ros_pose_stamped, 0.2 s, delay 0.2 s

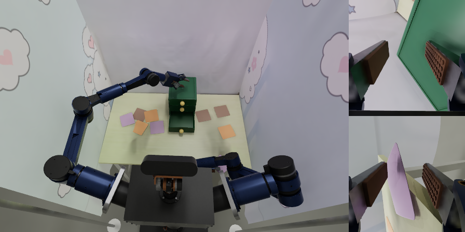R 203 -263 3, 3 -89 -46, 0 46 -89, 45. L 680 -49 286, 38 -66 -64, -31 56 -76, 46. Camera -187 -29 1282, 52 3 -85, 4 -100 -1
right_pose: {position: {x: 0.2030, y: -0.2627, z: 0.0034}, orientation: {x: -0.009, y: 0.856, z: -0.517, w: 0.010}}
right_gripper: {position: 0.0450}
left_pose: {position: {x: 0.6802, y: -0.0490, z: 0.2857}, orientation: {x: -0.231, y: 0.877, z: -0.407, w: 0.112}}
left_gripper: {position: 0.0458}

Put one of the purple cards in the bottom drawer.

right_pose: {position: {x: 0.2041, y: -0.2812, z: 0.0037}, orientation: {x: -0.007, y: 0.855, z: -0.518, w: 0.008}}
right_gripper: {position: 0.0452}
left_pose: {position: {x: 0.6803, y: -0.0489, z: 0.2857}, orientation: {x: -0.232, y: 0.877, z: -0.406, w: 0.111}}
left_gripper: {position: 0.0453}
